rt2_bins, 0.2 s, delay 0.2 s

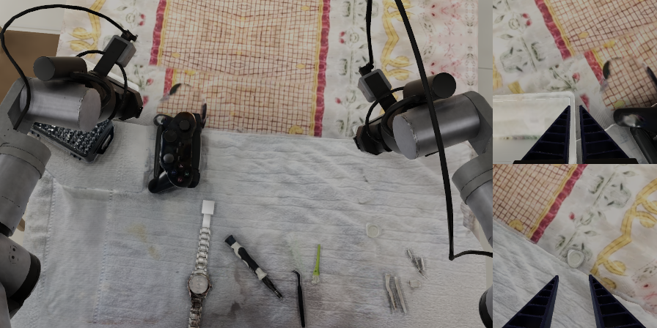R 545 -203 59, 33 22 -92, 56 -83 0, 43. L 585 259 35, 49 -21 -85, -40 -92 -1, 14. Camera 147 -8 1104, 29 3 -96, 10 -100 0

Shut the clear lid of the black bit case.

0 128 128 128 128 128 128 148 129 128 126 128 128 128 220
